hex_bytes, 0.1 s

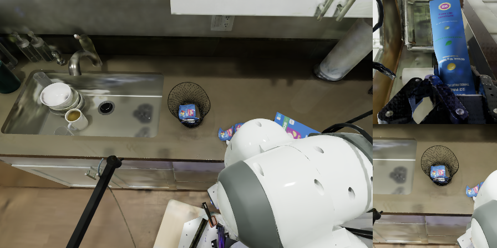R 400 745 239, 91 1 42, -2 100 2, 49. Camera 813, 0 88 47, 100 0 0

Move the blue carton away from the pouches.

82B82882381D7ED80775B
